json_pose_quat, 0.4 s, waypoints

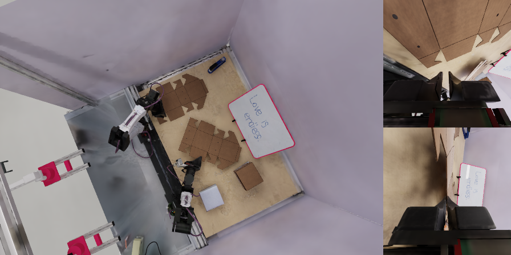R 251 -44 72, 62 70 -35, 41 9 91, 2. L 166 316 70, 32 -20 -93, 91 -21 36, 17. Camera 236 43 1490, 4 8 -100, 89 -45 0
{"right": {"position": [0.251, -0.044, 0.072], "rotation": [0.131, 0.384, 0.728, 0.553], "gripper": 0.002}, "left": {"position": [0.166, 0.316, 0.070], "rotation": [0.181, 0.774, 0.602, 0.068], "gripper": 0.017}}

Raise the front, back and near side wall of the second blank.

{"right": {"position": [0.249, -0.046, 0.062], "rotation": [0.124, 0.386, 0.736, 0.542], "gripper": 0.000}, "left": {"position": [0.209, 0.270, 0.087], "rotation": [0.281, 0.797, 0.529, 0.077], "gripper": 0.023}}
